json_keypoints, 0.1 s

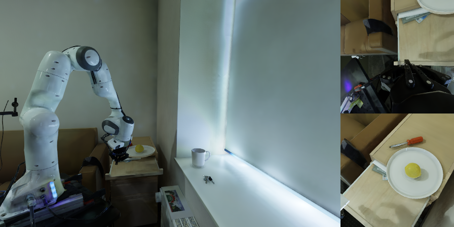R 414 79 91, 4 44 -90, 72 -63 -28, 4. Camera -214 -848 562, 79 60 -13, 61 -79 0
{"arm": {"points": [408.6, 26.4, 198.8, 405.0, 86.4, 94.3, 422.1, 71.5, 87.8]}}

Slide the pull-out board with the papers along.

{"arm": {"points": [354.6, -19.3, 173.8, 360.0, 47.5, 73.7, 369.6, 29.8, 64.8]}}
